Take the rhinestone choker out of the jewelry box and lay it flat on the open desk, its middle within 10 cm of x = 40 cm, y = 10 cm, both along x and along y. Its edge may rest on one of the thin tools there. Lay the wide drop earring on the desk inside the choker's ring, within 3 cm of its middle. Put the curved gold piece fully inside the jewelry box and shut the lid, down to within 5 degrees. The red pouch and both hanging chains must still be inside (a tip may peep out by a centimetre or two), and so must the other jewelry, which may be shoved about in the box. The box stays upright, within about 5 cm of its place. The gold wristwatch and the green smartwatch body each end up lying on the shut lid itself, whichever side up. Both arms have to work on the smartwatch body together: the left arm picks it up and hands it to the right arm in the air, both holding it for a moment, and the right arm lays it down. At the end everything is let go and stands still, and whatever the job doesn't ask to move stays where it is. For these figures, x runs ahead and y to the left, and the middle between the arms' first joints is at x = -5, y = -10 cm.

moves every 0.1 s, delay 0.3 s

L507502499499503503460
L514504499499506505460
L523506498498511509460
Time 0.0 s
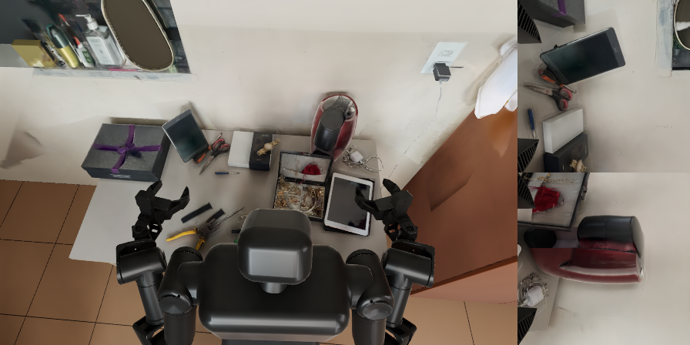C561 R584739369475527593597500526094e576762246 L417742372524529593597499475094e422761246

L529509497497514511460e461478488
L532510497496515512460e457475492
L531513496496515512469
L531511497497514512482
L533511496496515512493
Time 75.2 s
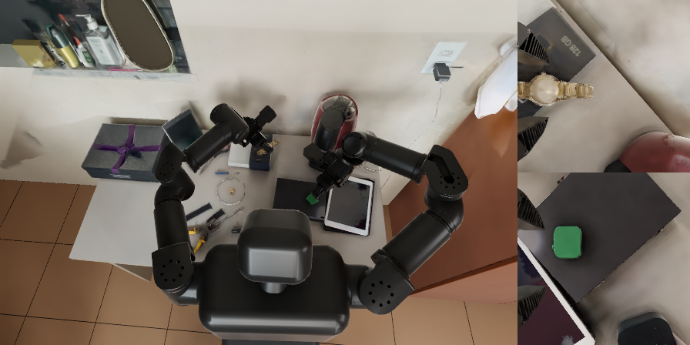C561 R553766369495600506578500562059e611679325 L499775430537588529562500421058e430706351

R523485495505499504500 L502506500
R521487495504499503500 L502505500
R517489496503500502500 L501505499
R514491497503500502500 L501505499
R511493497 L501504499
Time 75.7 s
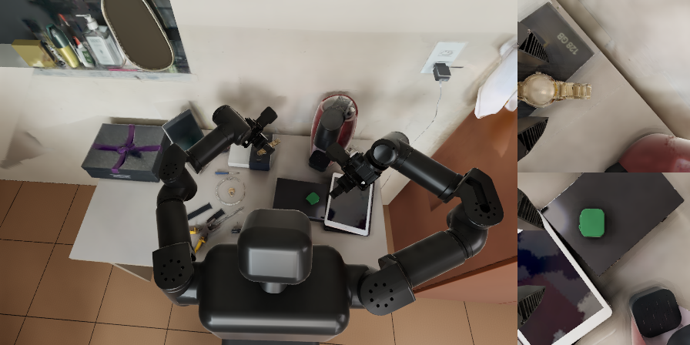C561 R566759367488598515578500563059e622682311 L500777431537588529562500421058e431707351

R509494497502500501500 L501504500
R507495498 L500504500
R506496498 L501504499
R505497498501500501500e503495491 L501504499
R506497498e503496489 L501504499
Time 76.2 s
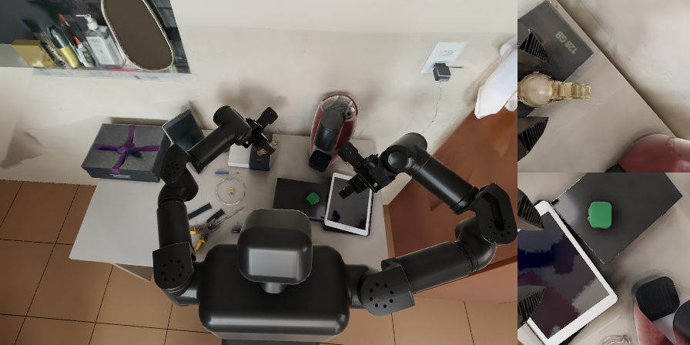C561 R571756366486597518578500562059e626683303 L500778431537588529562500421058e432707351

R506497498 L500504499
R506498498501500501500 L501503499
R504498499 L501503499
R501499498 L500503499
R500500498 L500502499
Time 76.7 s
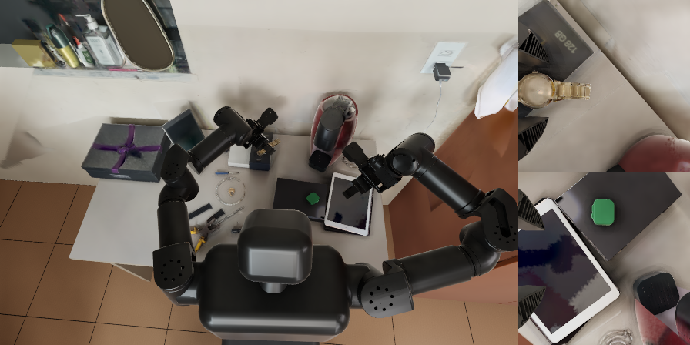C561 R574754366484597520578500562059e627683300 L500779431537588529562500421058e432707351

hold
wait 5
L500500500500499500492
L500500500500499500492
L501500499500500500484
L501500500500500500484
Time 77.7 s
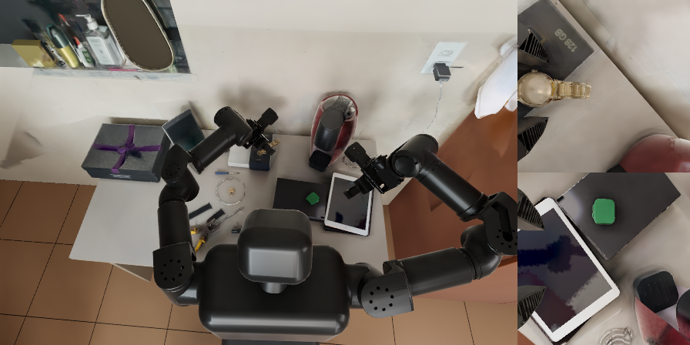C561 R574754366484597520578500562059e628683299 L500780431536589529562500422056e433707351

L501500500500500500484
L500500500501500500484
L499500500501500500486
L499500500500500500492
L499500500500500500492
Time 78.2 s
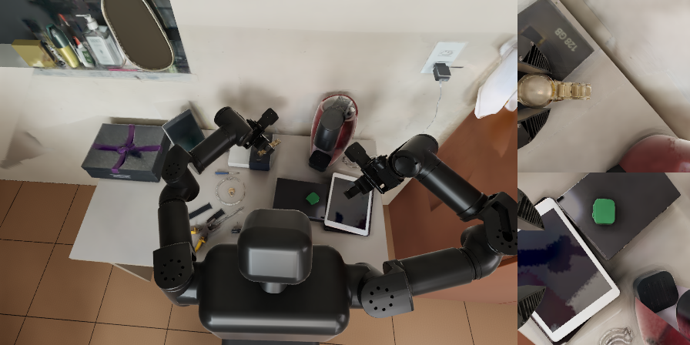C561 R574754365484597520578500562059e628683299 L501780431536588529562500422039e433708351

L499494500500500500492
L499489500
L500481502
L501477503
L502476502
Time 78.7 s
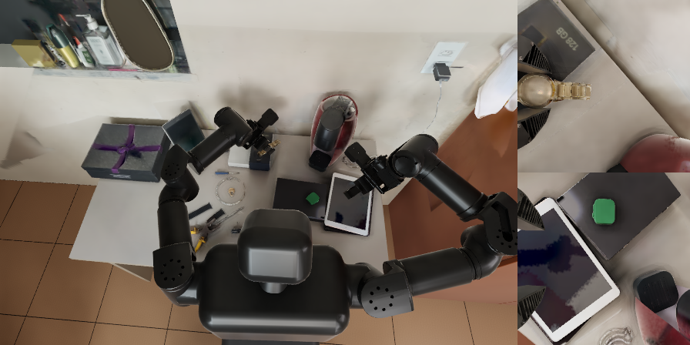C561 R574754365484597520578500562059e628683299 L500779430536589528562500422039e432707351

L502478501
L501485502
L501492501
L501497500
L501497501
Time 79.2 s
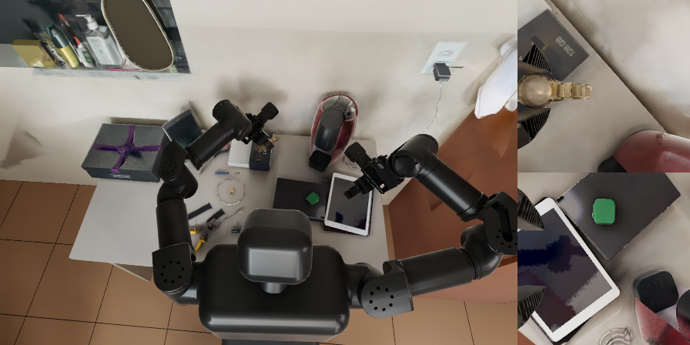C561 R574754365484597520578500562059e628683299 L500770431536589529562500422039e432703351

L500497501
L500497501
L500498501
hold
hold
hold
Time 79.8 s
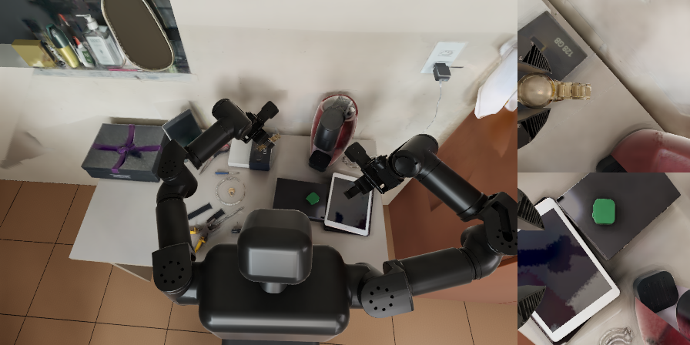C561 R574754365484597520578500562059e628683299 L500769430537588529562500422039e432703351

L504496489500497500490
L508493478500495500490
L513495469499495499490
L513497466499493499490
L513497464499493499490
L514501464499492498490e491520494
L516504463499492498490e489516493
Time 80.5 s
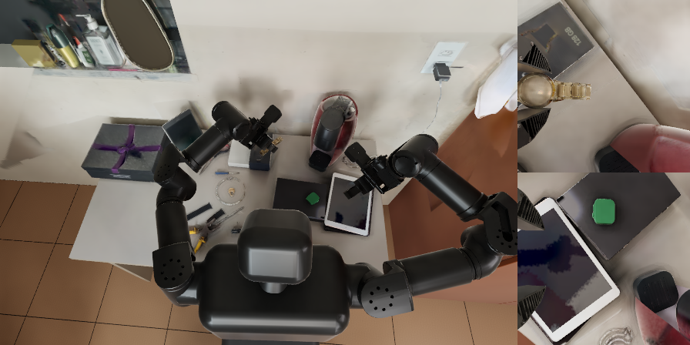C561 R574754365484597520578500562059e628683299 L503766420532588534570502428039e429709350

L509509465499491501490
L508508476499495501490
L508509475499495500490
L510507470500491500490
L513511461499492500490
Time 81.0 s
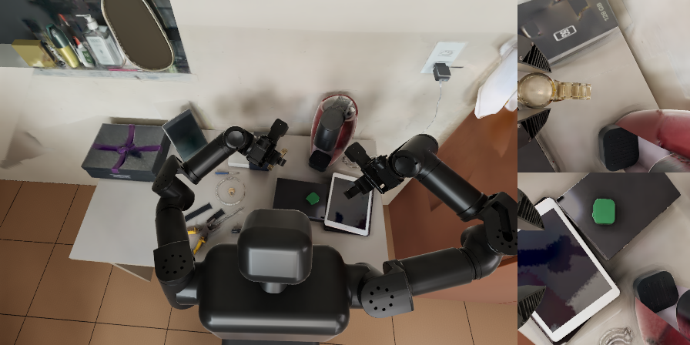C561 R574754365484597520578500562059e628683299 L509766405529588538579500439039e426719347

L509508473498496500490e495503497
L509508475498495500490e494499499
L508506473501491501490
L513510462500493500490
L513518465499495500490e503511496
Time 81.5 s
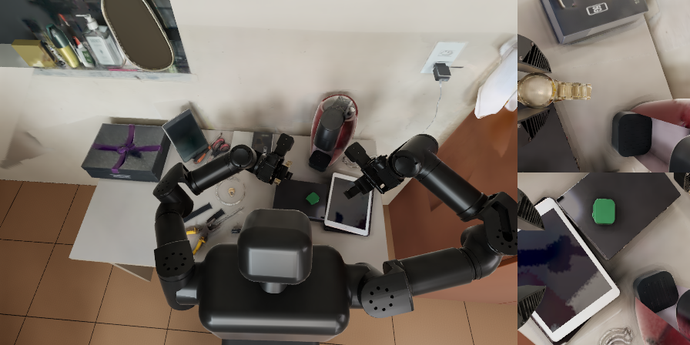C561 R574754365484597520578500562059e628683299 L513768393522588542588500453039e424725344

L511520472499497500490e501504499
L506517479500498501490
L503512487
L504513489e499495502
L504513492e498490505
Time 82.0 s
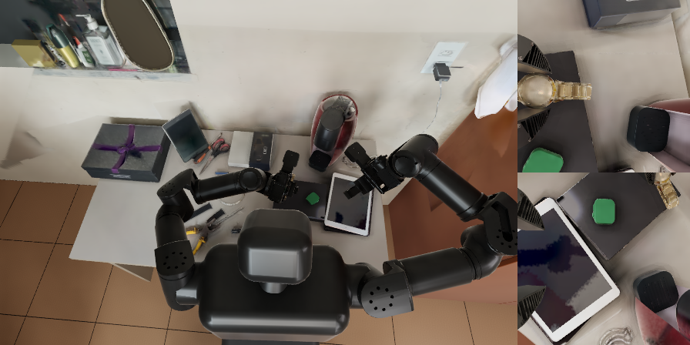C561 R574754365484597520578500562059e628683299 L518774379518588544593500462039e425728343

L501511495
L500510496500499500490
L501508496e499491504
L501507496e499485507
L499504500
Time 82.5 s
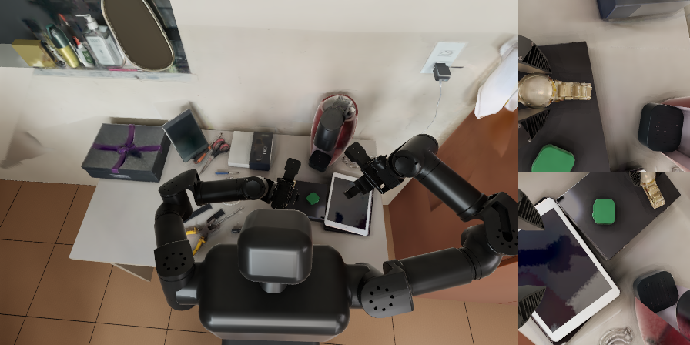C561 R574754365484597520578500562059e628683299 L519779376518588544593500463039e424727343

L499506499
L500507499
L500508499e500489505
L500507499e500488505
L498502501
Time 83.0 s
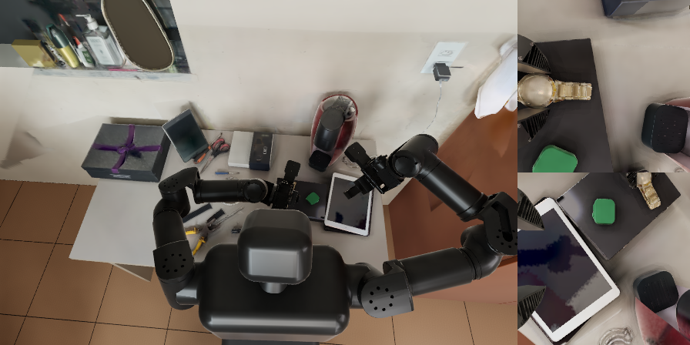C561 R574754365484597520578500562059e628683299 L520781375518588544593499463039e424724344

hold
hold
hold
hold
hold
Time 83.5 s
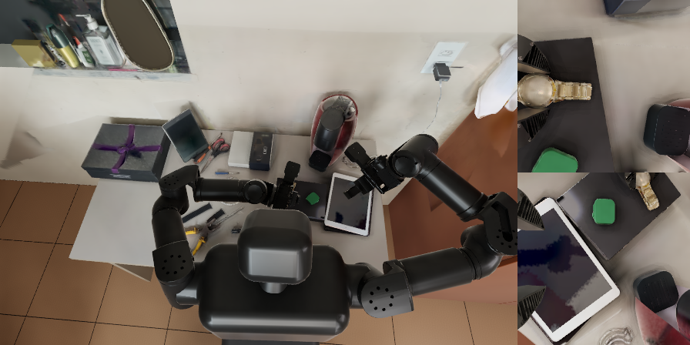C561 R574754365484597520578500562059e628683299 L520783375518588544593500463039e424721345

hold
hold
L500500499500501500520
L500500499500500500520
L500500500500500501516
L500501500500500501506
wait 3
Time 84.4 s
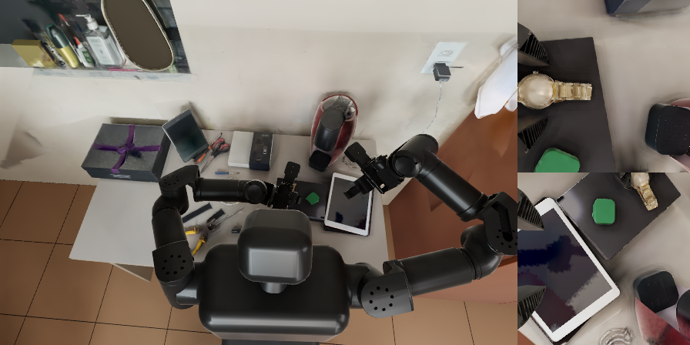C561 R574754365484597520578500562059e628683299 L520783374517588543593500463057e424721345

hold
L498490495
L496479490
L489469488
L481465488e478472501
L474470493e471468499
L469477498
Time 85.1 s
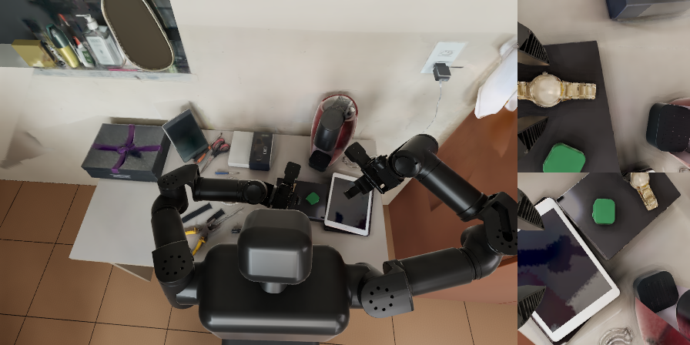C561 R574754365484597520578500562059e628683299 L517776371516589543593501463057e421718345

L468483498
L469483498
L469483499e467473486
L468483500e468471484
L469483500
